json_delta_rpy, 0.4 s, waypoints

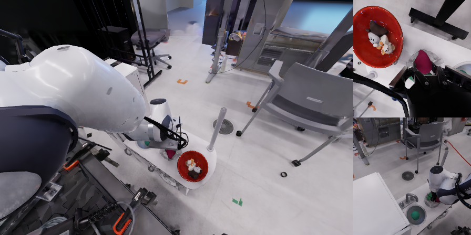R 594 2 46, -10 -18 -98, -48 87 -11, 50. Camera 393 -235 719, 48 41 -77, 61 -79 -5

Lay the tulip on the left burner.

{"arm": {"position": {"x": -2.0, "y": 0.2, "z": -2.9}, "rotation": {"roll": 0.2, "pitch": -0.2, "yaw": 0.3}, "grip": 1.00}}
